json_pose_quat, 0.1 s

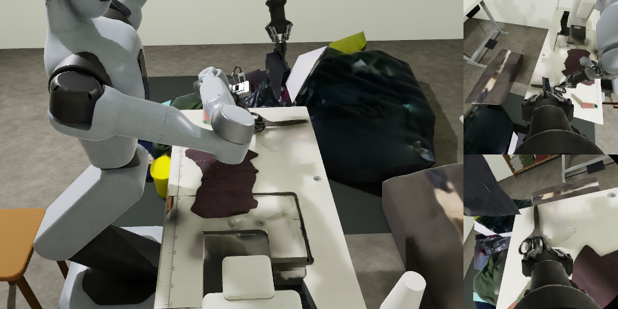R 434 233 16, 49 27 -83, 2 -96 -29, 14. L 530 333 250, 12 -42 -90, -96 -26 -1, 9. Camera 305 -954 894, 3 77 -64, 100 -4 0
{"right": {"position": [0.434, 0.233, 0.016], "rotation": [0.147, -0.956, 0.027, -0.254], "gripper": 0.014}, "left": {"position": [0.530, 0.333, 0.250], "rotation": [0.133, 0.774, -0.592, 0.178], "gripper": 0.009}}

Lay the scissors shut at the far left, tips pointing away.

{"right": {"position": [0.434, 0.234, 0.017], "rotation": [0.148, -0.955, 0.027, -0.254], "gripper": 0.000}, "left": {"gripper": 0.000}}
